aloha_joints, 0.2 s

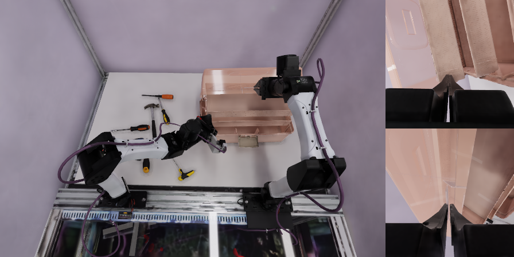R joints 4 83 93 -59 1 92, 376 -243 309, 66 2 -75, -75 -3 -66, 5. L joints -59 92 50 22 -14 84, 303 -57 204, 68 -67 -31, -21 22 -95, 0. Camera -205 -8 944, 52 2 -85, 3 -100 -1
[-1.031, 1.600, 0.877, 0.382, -0.239, 1.464, 0.00, 0.073, 1.455, 1.619, -1.028, 0.025, 1.599, 0.05]

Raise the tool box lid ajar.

[-1.021, 1.582, 0.898, 0.446, -0.264, 1.481, 0.00, 0.072, 1.458, 1.620, -1.020, 0.025, 1.597, 0.00]
